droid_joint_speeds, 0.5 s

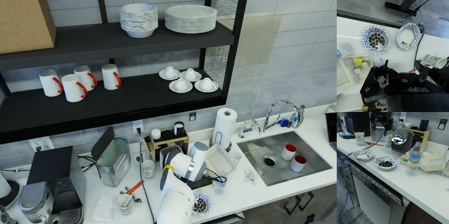R joints 0 19 -31 -96 21 108 -46, 582 -246 186, 5 19 -98, -14 97 19, 88. Camera -65 18 1287, 75 -20 -63, -26 -97 0

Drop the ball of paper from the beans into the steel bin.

[-0.09, 0.12, 0.01, -0.15, -0.11, 0.34, -0.41, 0.00]
